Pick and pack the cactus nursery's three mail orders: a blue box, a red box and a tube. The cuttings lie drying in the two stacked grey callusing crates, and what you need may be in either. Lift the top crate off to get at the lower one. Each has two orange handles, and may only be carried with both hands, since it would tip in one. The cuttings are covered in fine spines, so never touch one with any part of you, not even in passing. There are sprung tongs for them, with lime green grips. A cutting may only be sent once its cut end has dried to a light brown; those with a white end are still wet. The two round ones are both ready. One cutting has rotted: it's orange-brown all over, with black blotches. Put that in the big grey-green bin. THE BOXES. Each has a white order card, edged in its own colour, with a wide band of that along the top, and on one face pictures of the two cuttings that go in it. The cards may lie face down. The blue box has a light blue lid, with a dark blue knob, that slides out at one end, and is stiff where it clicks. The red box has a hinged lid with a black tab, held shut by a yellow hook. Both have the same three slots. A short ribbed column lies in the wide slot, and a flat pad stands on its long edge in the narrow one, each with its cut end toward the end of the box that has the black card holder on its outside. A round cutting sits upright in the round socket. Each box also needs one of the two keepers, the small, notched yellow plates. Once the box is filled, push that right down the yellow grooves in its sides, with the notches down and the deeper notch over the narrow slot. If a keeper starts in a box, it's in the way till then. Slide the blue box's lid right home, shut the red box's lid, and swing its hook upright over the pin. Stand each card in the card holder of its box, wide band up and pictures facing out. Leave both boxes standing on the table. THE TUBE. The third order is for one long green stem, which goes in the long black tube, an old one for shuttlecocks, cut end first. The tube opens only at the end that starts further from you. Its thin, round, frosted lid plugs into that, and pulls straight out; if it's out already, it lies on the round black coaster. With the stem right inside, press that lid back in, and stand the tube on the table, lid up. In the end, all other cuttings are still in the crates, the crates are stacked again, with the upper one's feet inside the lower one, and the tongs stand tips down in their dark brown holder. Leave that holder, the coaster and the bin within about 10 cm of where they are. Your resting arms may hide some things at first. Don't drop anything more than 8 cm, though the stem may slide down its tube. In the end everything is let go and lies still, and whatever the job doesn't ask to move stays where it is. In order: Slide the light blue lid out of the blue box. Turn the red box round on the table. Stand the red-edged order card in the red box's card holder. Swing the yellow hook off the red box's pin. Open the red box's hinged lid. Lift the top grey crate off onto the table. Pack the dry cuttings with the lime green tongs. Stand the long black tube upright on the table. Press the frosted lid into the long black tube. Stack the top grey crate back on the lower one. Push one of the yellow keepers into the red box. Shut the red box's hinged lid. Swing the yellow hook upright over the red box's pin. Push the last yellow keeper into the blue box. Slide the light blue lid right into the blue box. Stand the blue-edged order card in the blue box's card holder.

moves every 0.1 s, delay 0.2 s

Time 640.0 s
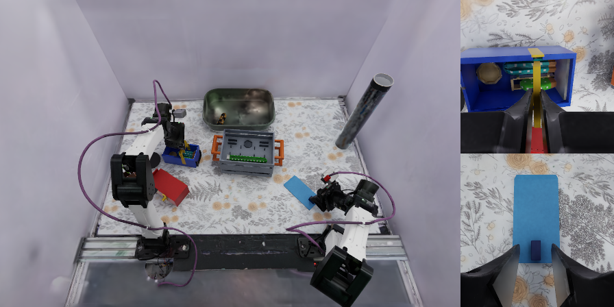C557 R578729348445553565577501564040 L444722402524587543597483482008

L501495504
L501494503
L501494502
L500496501
